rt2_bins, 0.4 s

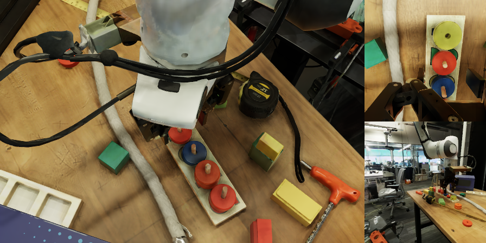R 575 40 49, -1 -2 -100, -95 32 1, 56. Camera 777 203 560, -36 -29 -88, -66 75 2

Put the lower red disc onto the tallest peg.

0 126 123 120 128 128 128 82
